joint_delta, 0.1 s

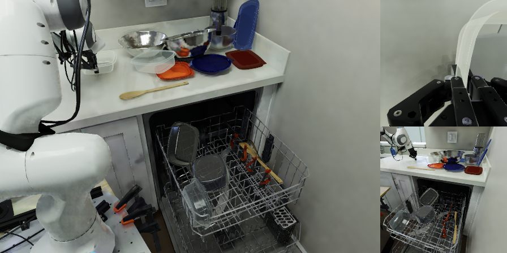R joints 63 31 4 -99 -4 152 93, 308 698 25, 15 34 -93, 36 86 37, 9. Camera 50 -420 547, 45 63 -64, 81 -59 -1

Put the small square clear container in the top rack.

R499496500493500503500491
